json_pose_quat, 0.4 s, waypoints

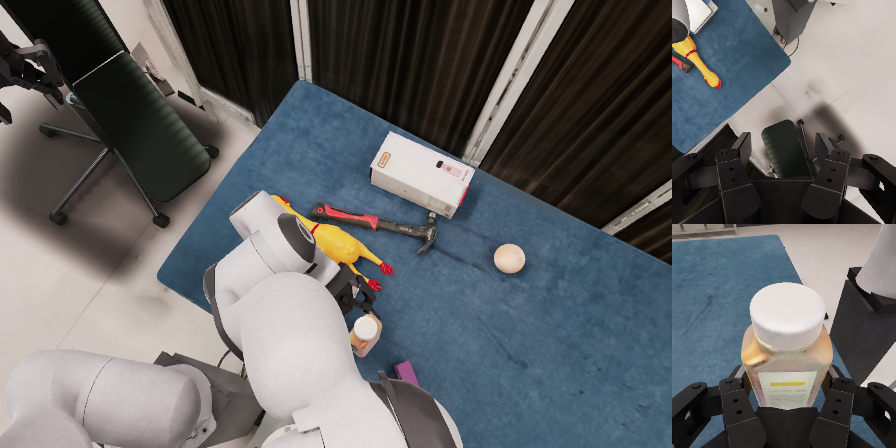R 300 14 118, -14 -81 -57, -99 17 0, 57. L 253 522 510, 0 0 -100, -79 61 0, 58. Camera 161 -19 1092, 28 18 -94, 55 -84 0
{"right": {"position": [0.300, 0.014, 0.118], "rotation": [0.356, 0.572, -0.676, 0.299], "gripper": 0.057}, "left": {"position": [0.253, 0.522, 0.510], "rotation": [0.001, 0.443, -0.896, 0.001], "gripper": 0.058}}

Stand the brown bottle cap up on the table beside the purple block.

{"right": {"position": [0.291, -0.006, 0.105], "rotation": [0.358, 0.565, -0.684, 0.292], "gripper": 0.018}, "left": {"rotation": [0.000, 0.443, -0.896, 0.001]}}
